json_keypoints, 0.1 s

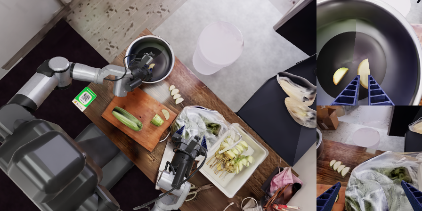R 441 -311 232, 79 23 -57, 28 -96 -1, 103. L 537 79 77, 62 -1 -79, 3 -100 4, 16. Camera 367 -153 1325, 4 4 -100, 70 -72 0
{"right": {"points": [346.9, -338.9, 300.5, 424.0, -251.6, 232.3, 458.5, -370.1, 231.4]}, "left": {"points": [462.6, 80.3, 171.8, 537.2, 60.6, 78.1, 536.0, 96.6, 76.5]}}

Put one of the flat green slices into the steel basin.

{"left": {"points": [482.4, 97.3, 150.1, 556.9, 80.5, 56.2, 555.7, 111.9, 54.9]}}
